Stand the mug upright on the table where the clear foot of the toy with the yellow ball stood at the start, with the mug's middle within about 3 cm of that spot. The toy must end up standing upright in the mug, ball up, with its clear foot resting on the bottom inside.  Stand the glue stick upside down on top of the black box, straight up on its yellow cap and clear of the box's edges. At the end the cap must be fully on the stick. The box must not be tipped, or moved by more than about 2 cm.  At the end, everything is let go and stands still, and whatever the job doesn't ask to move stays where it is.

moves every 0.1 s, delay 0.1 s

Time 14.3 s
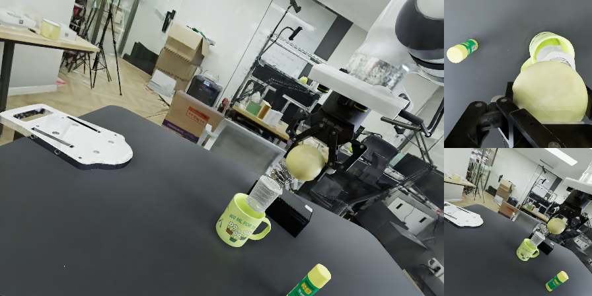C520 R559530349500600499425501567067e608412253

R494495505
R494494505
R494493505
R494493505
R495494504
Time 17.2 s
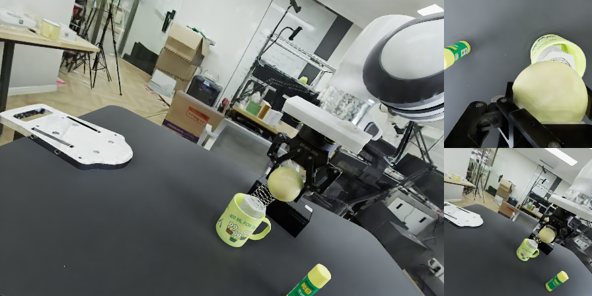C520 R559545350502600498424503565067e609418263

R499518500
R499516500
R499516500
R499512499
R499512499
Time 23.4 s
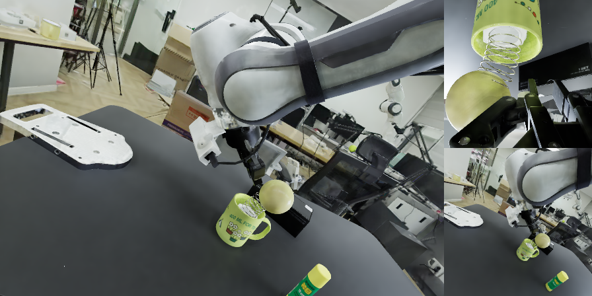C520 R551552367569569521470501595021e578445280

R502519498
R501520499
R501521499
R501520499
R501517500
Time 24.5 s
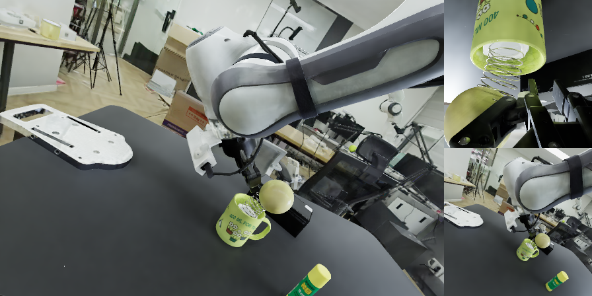C520 R551557366569569521471500596021e577447281

R500507500
R500504500
hold
hold
R499498501
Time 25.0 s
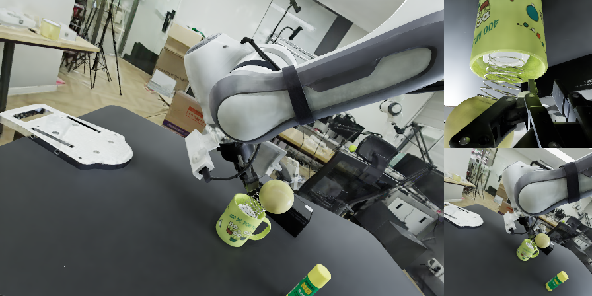C520 R552560366569569521471500596021e577448282

hold
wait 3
R500504499
R500508499
R500508499
R500510500500499500500
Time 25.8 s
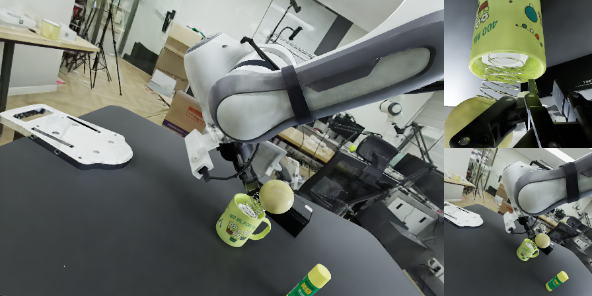C520 R551561366569569521471500596021e577448282

R500510501
R500510502
R500510501501498500500
R500510502
R500510501
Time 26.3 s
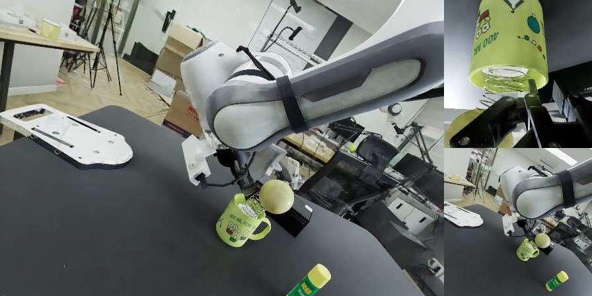C520 R551564366569569521470501595021e576450282

R501507501
R501504501
R501502501
hold
hold
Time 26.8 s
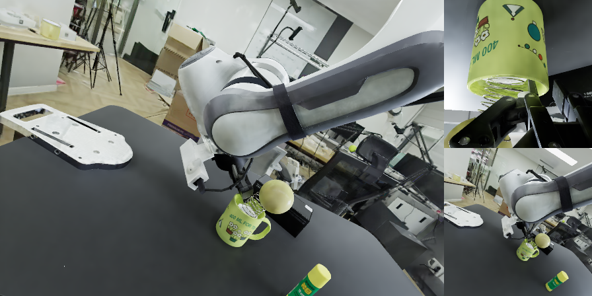C520 R551566366569569522469501595021e576451283

hold
hold
hold
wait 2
R500500499500500500479
R500500499500500500479
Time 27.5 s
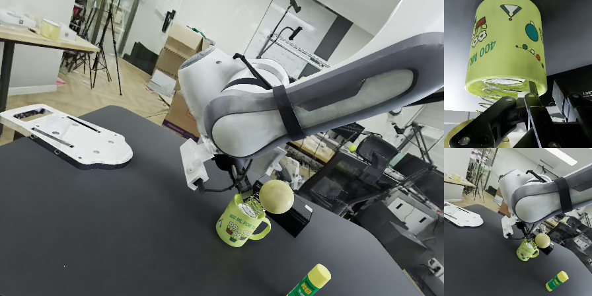C520 R551566366569569523469500595020e576451283

R500500499500500500481
R501500499500500500491
R501500499500500500492
R501500499500500500492
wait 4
R501488499498500500492
R501476499495500500492
R514469496494499500492
R527462492493498499492
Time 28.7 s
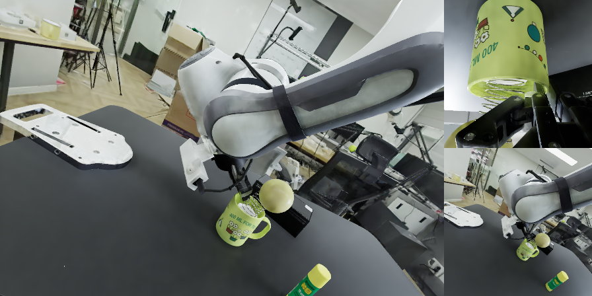C520 R551565367568569523468500595008e577449282

R529463490493498499492
R537469487494498500492
R541476484495497501492
R546481482495496501492
R538482485496496500492
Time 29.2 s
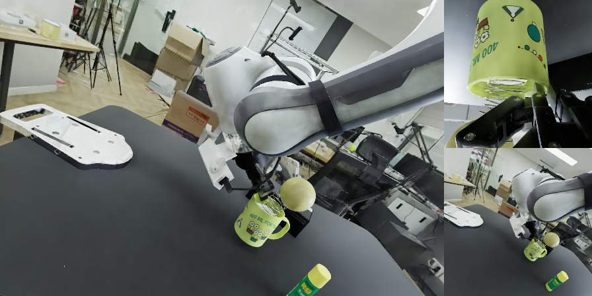C520 R564561364568570521467504594008e583441280

R540481489497495499492
R542480492498495499492
R546480493499494499492
R537480495499495499492
R539479496499495499492
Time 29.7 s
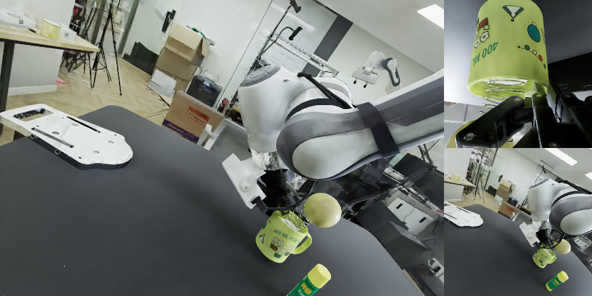C520 R579561361567571521465505594008e590434277

R540479498499494499492
R545479499499494499492
R537479500499495499492
R539479501499495498492
R540479502499494498492
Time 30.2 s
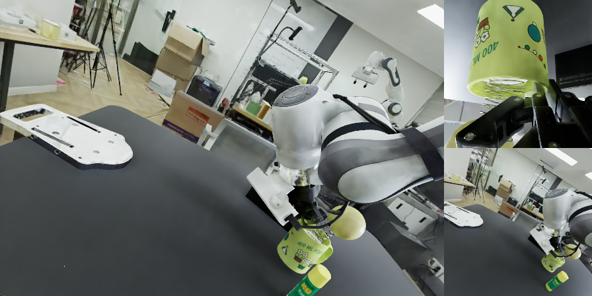C520 R594561360566571523463505593008e596429275

R544480503500493498492
R535480503500494499492
R537480505500495499492
R539479506499495499492
R544479509500494498492
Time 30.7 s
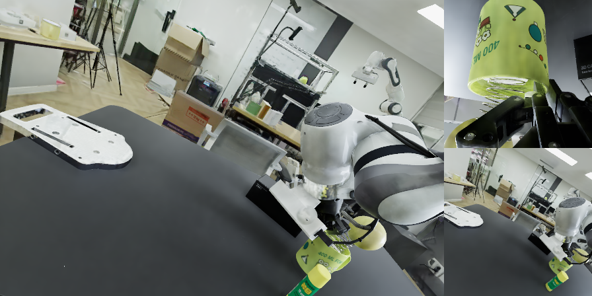C520 R606561360565571525459505591008e601426273

R535480508500495498492
R538480509500495498492
R539480510499494498492
R543480512500493498492
R535480512500494498492
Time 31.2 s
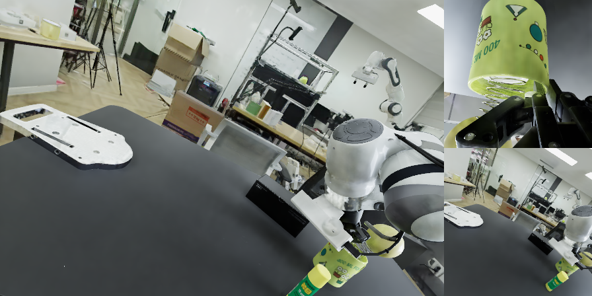C520 R622561361564571527456505589008e607424272

R538480513500495498492
R539480514500495498492
R544479517500494498492
R535480515500495498492
R538480516500495497492
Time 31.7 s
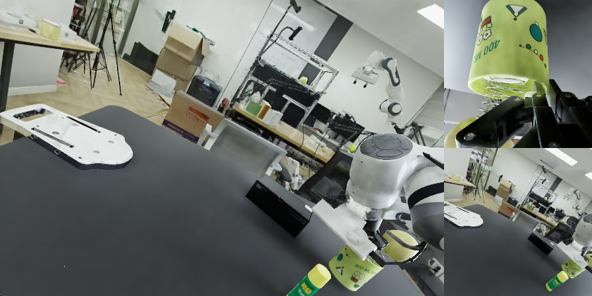C520 R637561363563572529453505588008e612423271

R539480519500494497492
R543480522501494497492
R536480522501495497492
R539481525501495497492
R540482528501494497492
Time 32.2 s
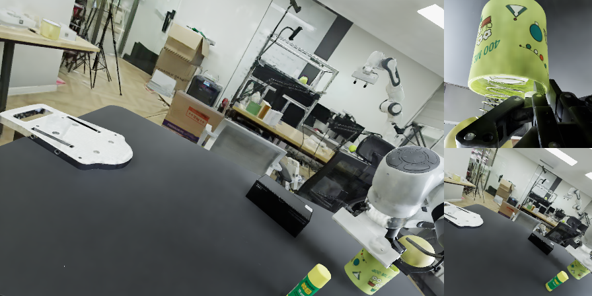C520 R649560365562572531451505587008e616423271

R544484532501493497492
R537486529500494497492
R539488531500495497492
R540489534500495497492
R544489538501494497492
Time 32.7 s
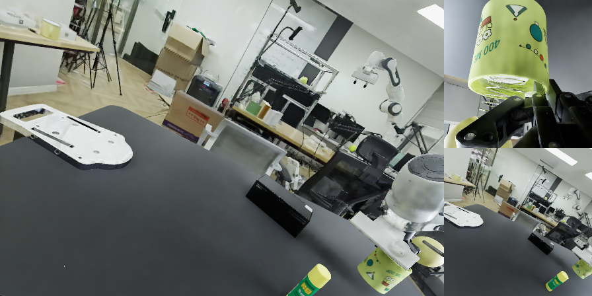C520 R663558369561572533448505585008e622425273

R537489535501494497492
R540491536501494496492
R539493536500494496492
R538493537501494496492
R532493534501495497492
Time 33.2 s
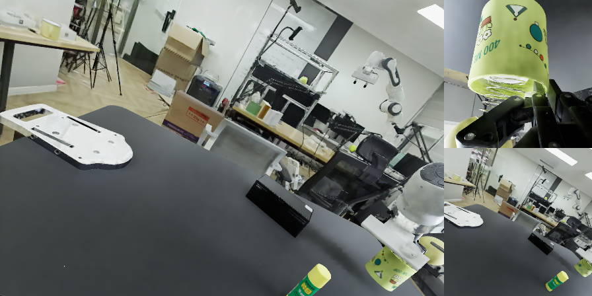C520 R674559375559572535445505583008e626428276

R524498530501496497492
R517502526501496496492
R512504523501496496492
R510504521501497496492
R509500521502498497492
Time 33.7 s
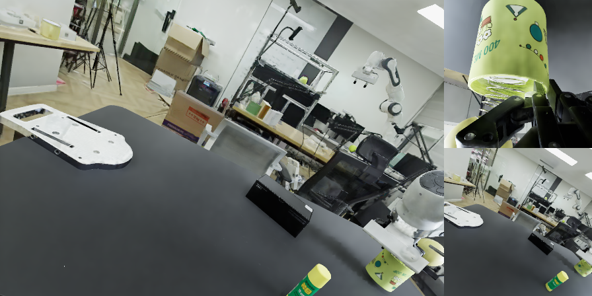C520 R680564378559573535443507582008e629433280

R509498520502498497492
R509496520503498497492
R509496519503498497492
R508498518503498497492
R508498517502499498492
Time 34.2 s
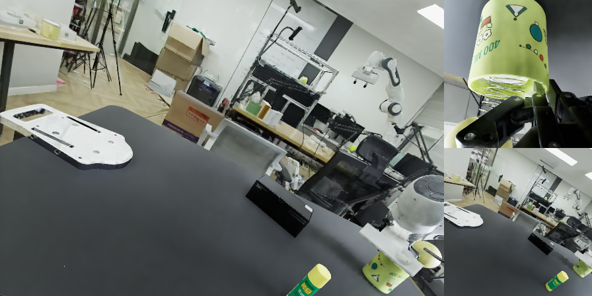C520 R680566379559572536442507581008e630435282

R508498516502499498492
R508498515
R507498515
R507498515
R507498515
R507498513
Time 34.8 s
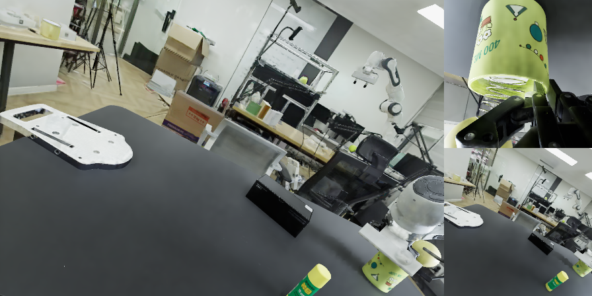C520 R681566381559572537442506581008e630436282

R505498510
R503498506
R502498504
R501498502
R500498501
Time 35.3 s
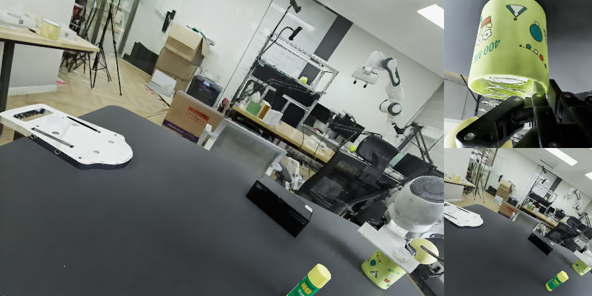C520 R682566383560571538442506581008e630437283

R500498501
R500498501
R500498501
R499498500
R499498500
R499498500
R499498500
R499498500
R499498500
R500498500
R500498500
R501498499
R501498499
R501498499
R501498499500500499514
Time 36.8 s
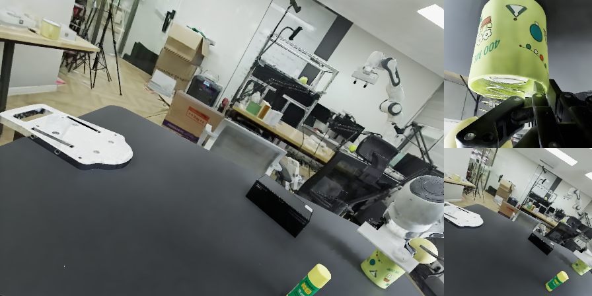C520 R682566383560571538441506581008e630438283

R501498499500500499513
R501498499500500500513
R498500498500500501505
R498503497
R497505496
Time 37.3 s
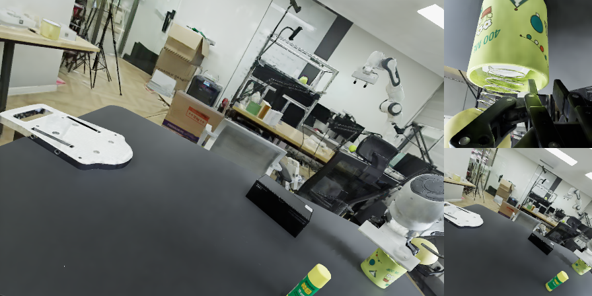C520 R683564384561570539441506581021e630437283

R497505496
R497505496
R498504497
R498503499
hold
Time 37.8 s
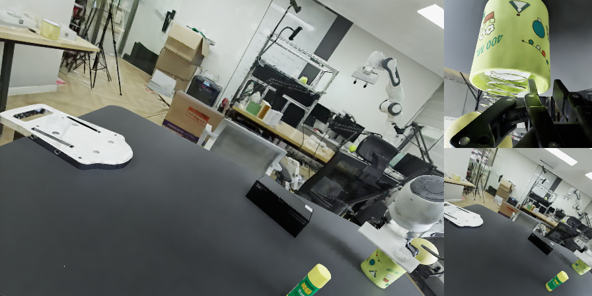C520 R682565383560570538441507581021e630437283

R499490501
R499479501
R493463501
R486450499
R472448493493498500500
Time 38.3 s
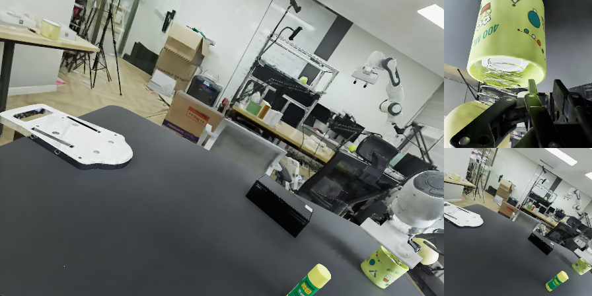C520 R681559385560570539441505581021e629434280

R462451486487496498500
R458465478480494497506
R458479472475493496506
R460490470472492496508
R462495470471491496500
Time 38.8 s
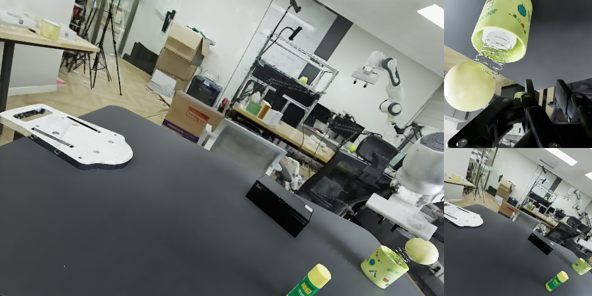C520 R666546381558576529435521573028e625425272

R463497471471490496506
R464497472471490497500
R464496473472491497506
R464496474472491497500
R463496477472491497506
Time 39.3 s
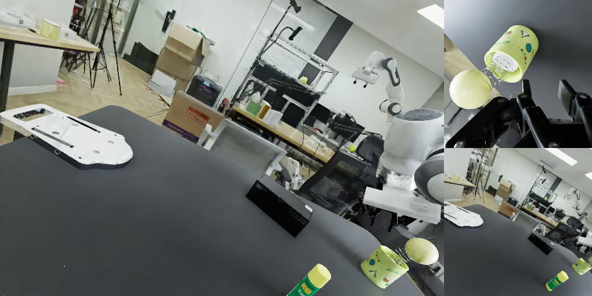C520 R653546373559580512429544555036e621423271

R463496479471491498500
R462497481471491498506
R462499483471491498500
R461502484471491498507
R461505485471491499500
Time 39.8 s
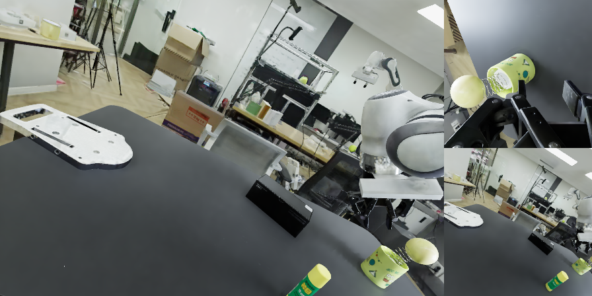C520 R638544363563577492427563525044e615424272

R460507485471491499506
R460507486470492499500
R459507485470492499506
R458507486470493499500
R458508486470493499507
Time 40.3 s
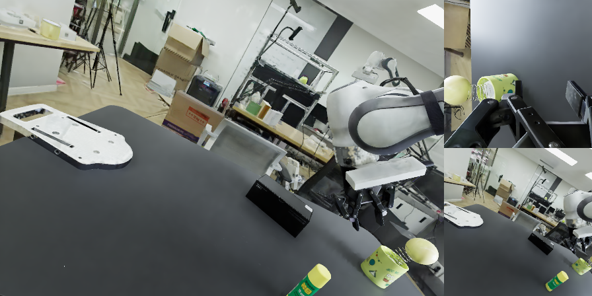C520 R626544356568569477428570496052e610429278

R458508486470493499500
R457508485471493500506
R457508485471493500500
R456508484470493499505
R456507484470494499500
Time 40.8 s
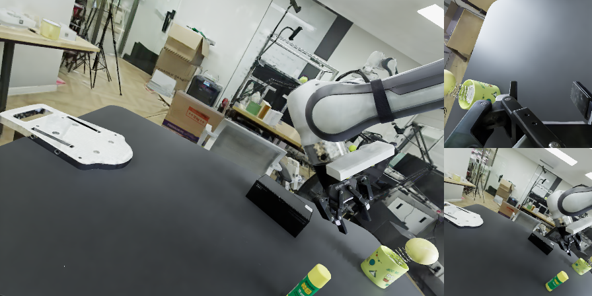C520 R612545350575556465434566464060e602439285

R455508484470494499500
R455509484470494499500
R455510484470494499500
R455510484471494499500
R455510484471494498505
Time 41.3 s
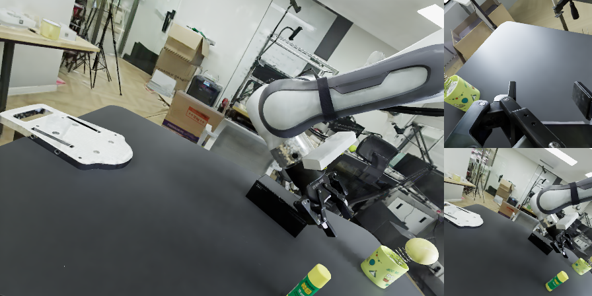C520 R596546342582538458443549434062e590453290

R456509484471494498505
R456509484471494497505
R457510485471493497500
R457510486472493497500
R460510487473493497500
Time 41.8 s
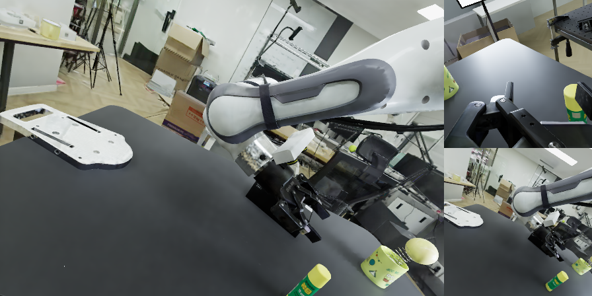C520 R583547335587522457452527416068e579466291

R469509491480496497500
R478512490483497498500
R486514490485498498500
R492514490486498498500
R494511492489499498500
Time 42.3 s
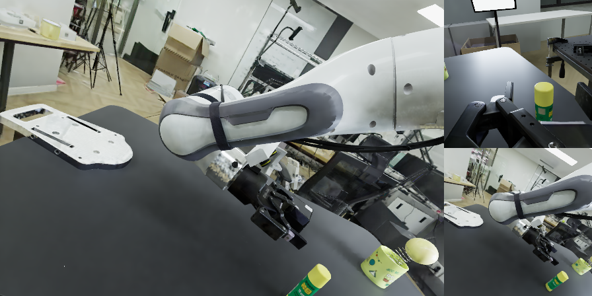C520 R574551331591510461460507409068e570478289

R498509493493499498500
R500507495496500499500
R502506496497500499500
R504506496
R506507495
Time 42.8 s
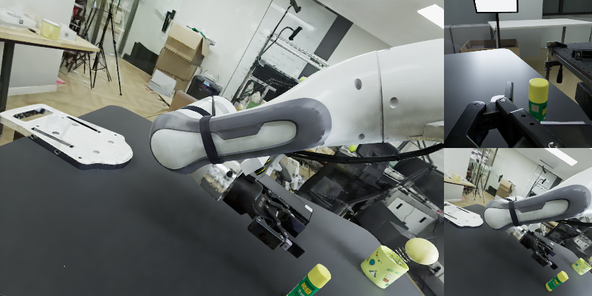C520 R574554329592506461461502408068e570482289

R507509495
R506508495
R504507496
R501505497
R500504498
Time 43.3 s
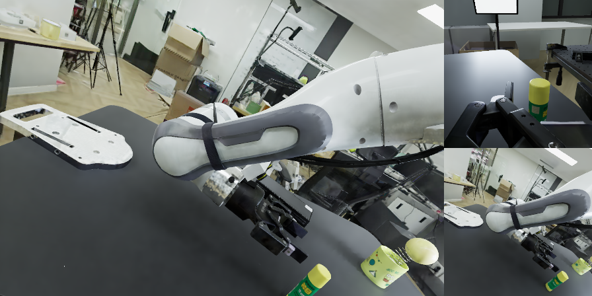C520 R576555328592505461461500408068e570482289

R499504498
R499503498
R500502498
R500502499
hold
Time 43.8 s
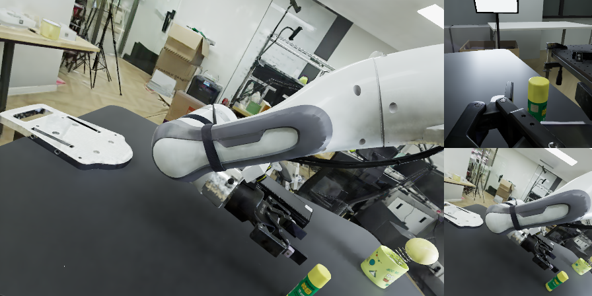C520 R576556328592505461461500408068e571481289

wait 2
R507506496
R515512493
R522517490
R525517488
R520511490
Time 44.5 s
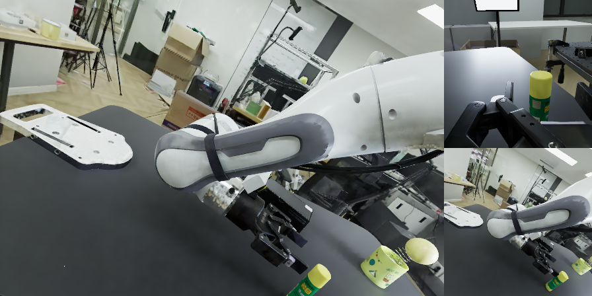C520 R581561326592505462462501408068e573481290

R517507490
R513503491
R510501492
R509500493
R508499493
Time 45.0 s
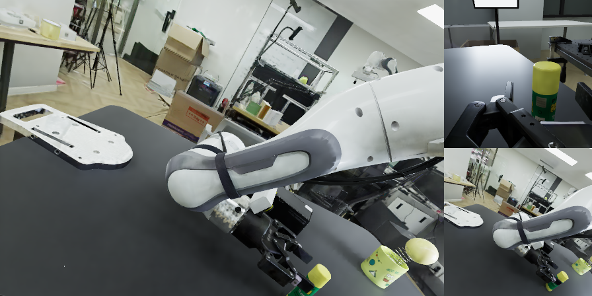C520 R586566324592504462462500408068e576481292

R508499494
R506498495
R506498495
R507499495
R507499495
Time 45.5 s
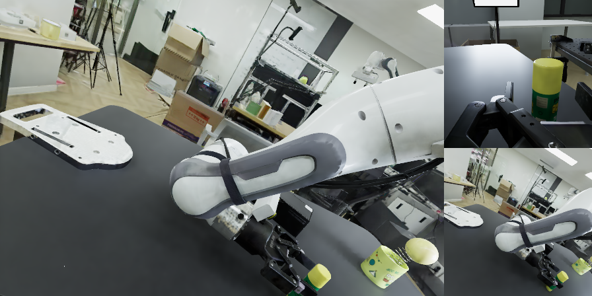C520 R588568322592504462462500408068e577480293

R506498496
R504496497
R502495498
R501494499
R500494499
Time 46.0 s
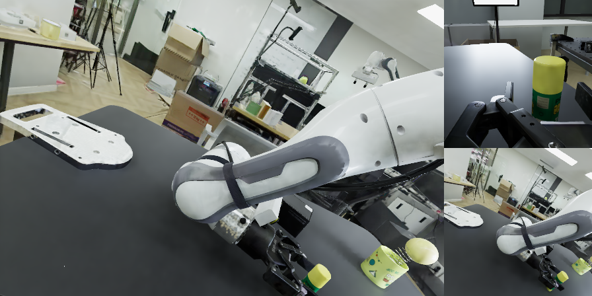C520 R590568322592505462462500408068e578479293

R500496498
R500498498
hold
hold
hold
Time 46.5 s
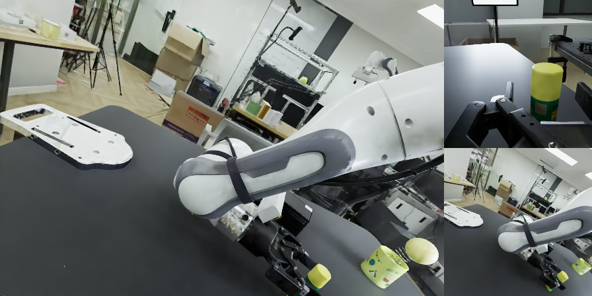C520 R590567321592505461461500408068e578477293

hold
hold
hold
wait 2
R499501501500500500460
R499501501500500500460
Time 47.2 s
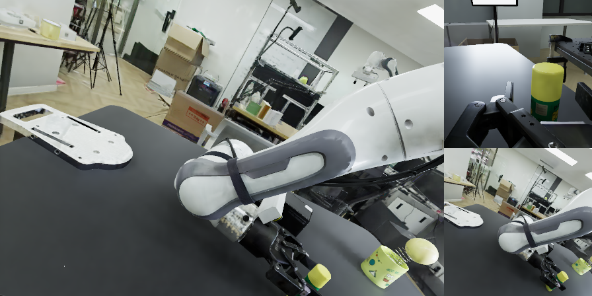C520 R590567321592505461461500408067e578477293

R499501501500500500460
R499501501500500500460
R499500501500500500460
R499500501500500500464
R499500501500500500469
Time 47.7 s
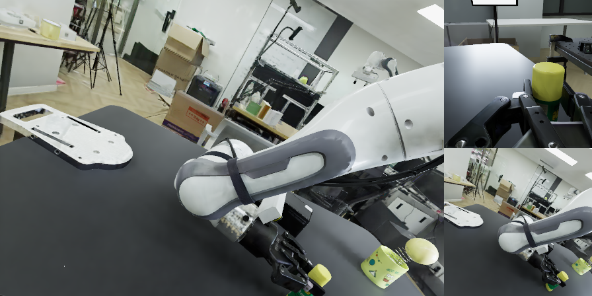C520 R590567321592505461461500408031e578477293

R499500501500500500469
R499500501500500500469
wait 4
R501488499
R501475499
R501465505506501500490
R503455511512501500490
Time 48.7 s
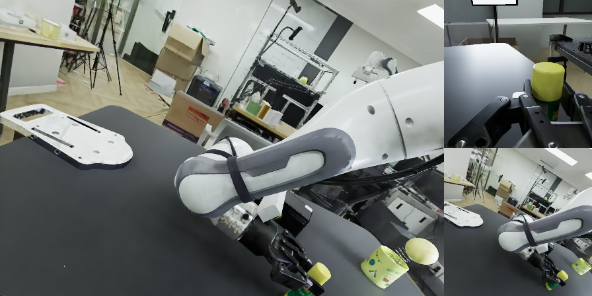C520 R589566322592506461461501408031e578476293

R505459515519501500490
R508467517524501500490
R510478518527501500490
R511486517527501500490
R511489517528500500490
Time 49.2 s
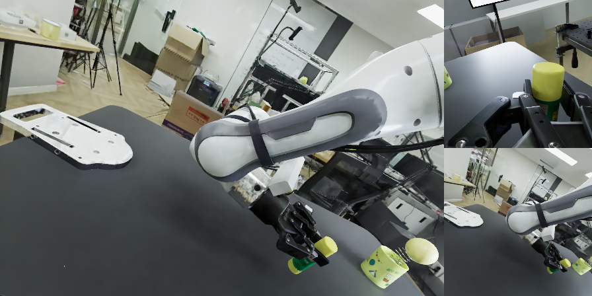C520 R589556330591517462459524412031e580466291

R511490518528500500490
R511489519528500500490
R511488520528499500490
R512488521529499500490
R512488522529498500490
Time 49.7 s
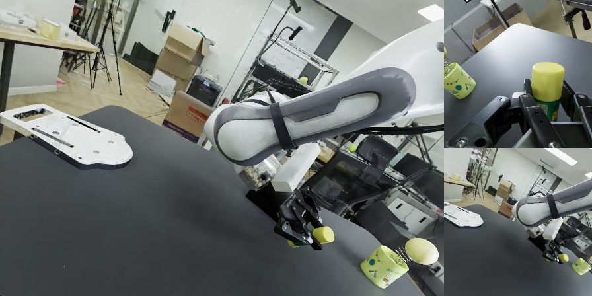C520 R590554339589532468455555429031e582457289

R513488523529498499490
R513488523529498499490
R513489523529498499490
R512489523529498499490
R512489523529498498490
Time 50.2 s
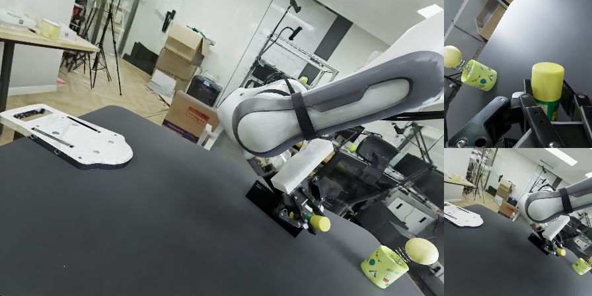C520 R591553348589541478454574451031e584451287

R512489523528498498490
R512490523528498498490
R511490523528497499490
R511490523529497499490
R510490522529497498490
